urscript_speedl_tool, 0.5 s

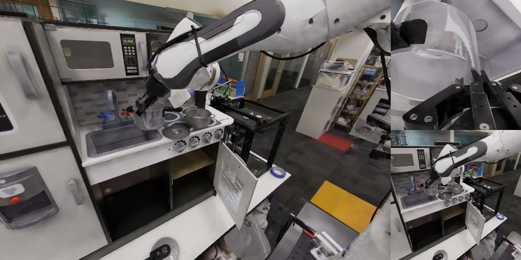R -191 236 552, -57 80 17, -29 0 -96, 5. Camera 859, 2 48 88, 100 -5 0

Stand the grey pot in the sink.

speedl(in_tool([-0.038, 0.106, 0.050, 0.00, 0.00, -0.02]), a=5)
rq_move(255)
